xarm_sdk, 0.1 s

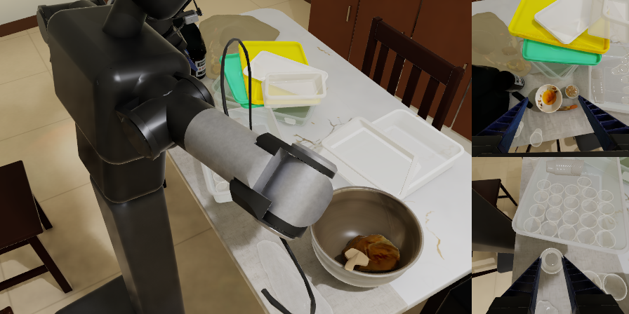R 204 -197 65, 11 63 -77, 98 -18 -1, 41. L 344 315 176, 54 -17 -82, -27 -96 1, 103. Camera -289 -807 978, 42 58 -70, 81 -59 -1
right.set_servo_cartesian([204.3, -197.5, 64.5, -179.4, -39.9, 79.2])
right.set_gripper_position(336)
left.set_servo_cartesian([344.3, 315.4, 176.2, 179.0, -34.7, -15.3])
left.set_gripper_position(850)

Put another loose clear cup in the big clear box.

right.set_servo_cartesian([213.0, -183.9, 108.6, -179.7, -40.4, 78.4])
right.set_gripper_position(319)
